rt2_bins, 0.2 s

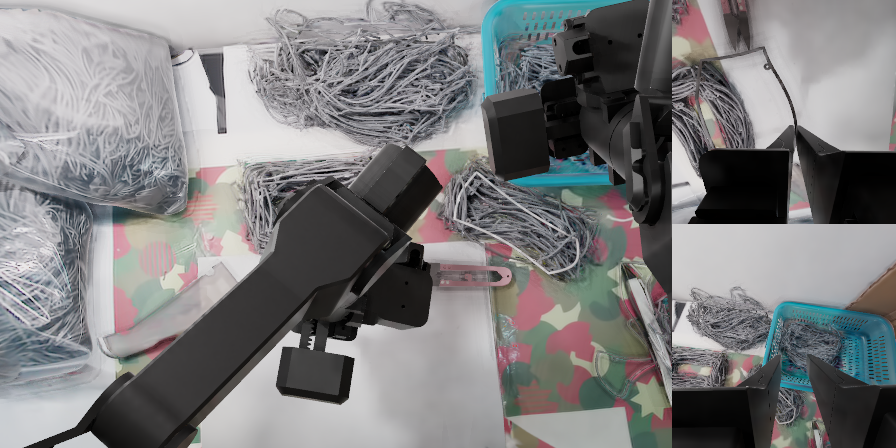R 333 -177 231, 61 6 -79, 20 -98 9, 23. L 183 30 69, -1 2 -100, -99 15 2, 1. Camera 49 20 883, 25 0 -97, 1 -100 0

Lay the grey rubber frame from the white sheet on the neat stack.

0 115 131 99 116 160 162 191 150 135 128 128 128 128 255
